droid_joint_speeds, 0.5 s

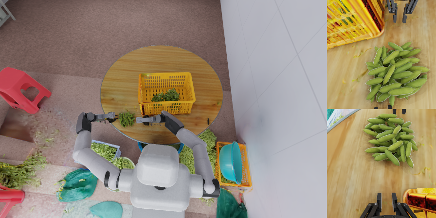R joints 58 0 -77 -51 5 15 37, 515 193 33, 25 62 -75, 91 12 41, 18. L joints -53 55 74 -38 -25 -35 -52, 526 423 27, 45 -52 -73, -89 -20 -41, 18. Camera -107 -1 1309, 51 2 -86, 9 -100 2

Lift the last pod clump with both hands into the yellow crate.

[0.00, -0.04, 0.00, 0.09, 0.00, -0.05, 0.00, 0.75, 0.07, 0.15, 0.02, -0.43, 0.04, 0.22, 0.19, 0.75]
